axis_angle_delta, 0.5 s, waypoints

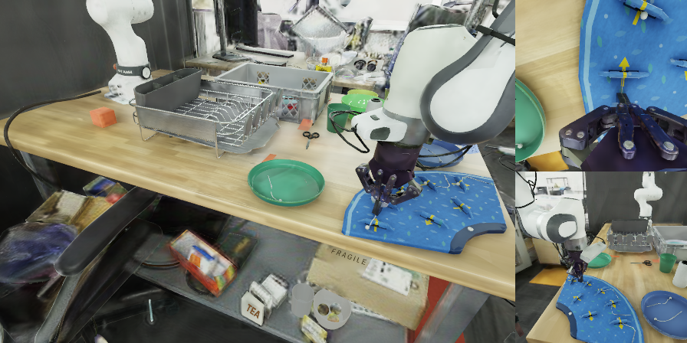R 488 81 23, 0 2 -100, -93 -38 0, 1. Camera 179 524 414, 75 -38 -54, -44 -90 2

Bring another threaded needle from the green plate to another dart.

position: 0.5 -1.9 -0.6; rotation: 0.23 0.34 0.91 1.0; gripper: 0.0
